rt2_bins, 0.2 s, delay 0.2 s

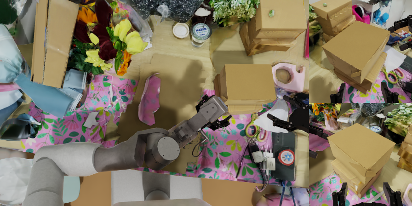R 321 -379 192, 64 60 -47, 69 -73 0, 70. L 330 -200 190, 48 -74 -47, -83 -55 1, 70. Camera 160 4 973, 24 -1 -97, -5 -100 0

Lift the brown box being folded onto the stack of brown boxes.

0 128 127 128 128 128 128 0 127 128 127 128 129 127 0
